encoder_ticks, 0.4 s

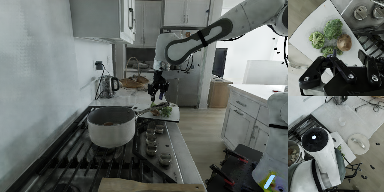R joints 33 0 -17 -120 -3 126 23, 550 149 158, 11 0 -99, 12 99 1, 56. Camera 51 754 421, 67 -68 -30, -70 -71 2
2420,2044,1856,678,2010,3483,2312,56

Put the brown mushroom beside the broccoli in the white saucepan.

2420,2086,1853,660,2016,3539,2324,64
